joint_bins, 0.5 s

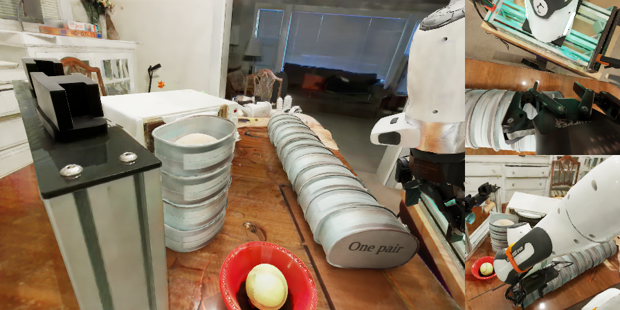R joints 28 -18 0 -167 1 128 2, 198 107 111, -36 -17 -92, -42 91 0, 88. Camera 443 549 363, 29 -85 -44, -92 -37 10

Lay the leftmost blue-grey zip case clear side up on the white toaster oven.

127 138 128 126 127 170 129 255
